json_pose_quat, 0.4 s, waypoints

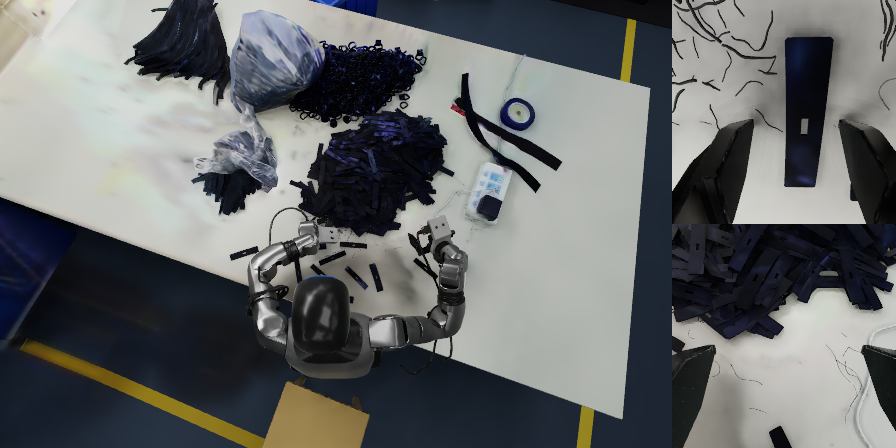R 290 -281 156, 71 30 -64, 35 -93 -5, 82. L 292 61 12, 0 -1 -100, -100 -8 0, 48. Camera -14 -26 1133, 32 0 -95, -2 -100 -1
{"right": {"position": [0.290, -0.281, 0.156], "rotation": [0.096, -0.893, -0.154, -0.412], "gripper": 0.082}, "left": {"position": [0.292, 0.061, 0.012], "rotation": [0.001, 0.735, -0.678, 0.002], "gripper": 0.048}}

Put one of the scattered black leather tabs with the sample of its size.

{"left": {"position": [0.294, 0.061, 0.012], "rotation": [0.000, 0.735, -0.678, 0.005], "gripper": 0.043}}
